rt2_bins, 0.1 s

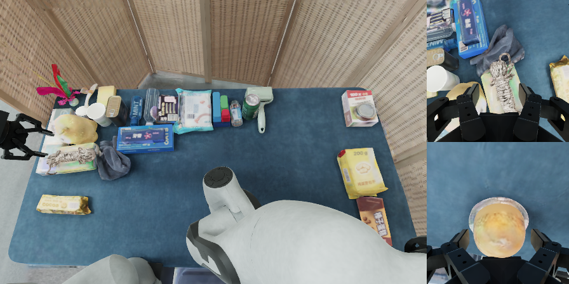R 171 -57 30, -35 -18 -92, 43 -90 1, 85. L 377 553 196, 11 -46 -88, -99 5 -15, 55. Camera 152 -11 852, 39 5 -92, 9 -100 -2

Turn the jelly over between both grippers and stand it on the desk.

0 128 128 128 128 128 128 0 126 115 133 131 124 116 90
